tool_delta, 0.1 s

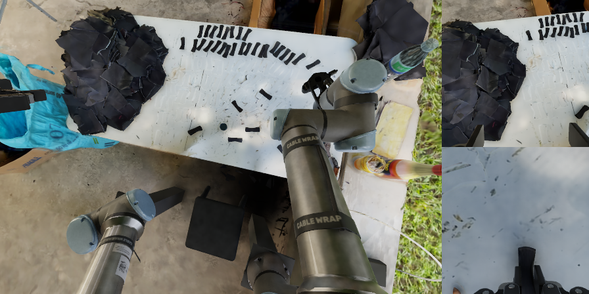R 261 697 183, 3 100 -2, 89 -2 45, 17. L -447 297 159, 13 87 47, 95 3 -31, 87. Camera 724, -13 99 10, 99 13 0

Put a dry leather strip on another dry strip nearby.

R501500492500500499494 L500500500500500500501
